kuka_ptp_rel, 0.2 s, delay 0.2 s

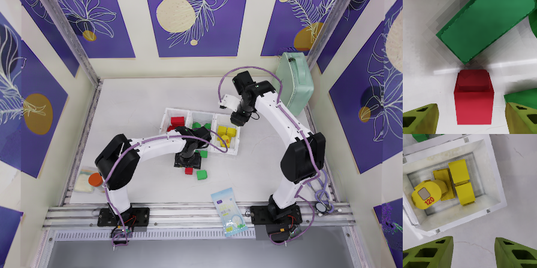R joints 22 100 94 -67 1 -41, 362 -167 177, 27 10 -96, 86 -47 19, 32. L joints -52 105 72 -57 0 -44, 200 48 43, -1 1 -100, -12 -99 -1, 54. Camera -164 -11 946, 50 0 -86, -1 -100 -1

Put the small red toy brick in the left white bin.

R: GRIP(32.3)
L: PTP_REL {A1 0.01, A2 0.57, A3 -0.33, A4 0.16, A5 0.06, A6 0.13}
L: GRIP(18.1)
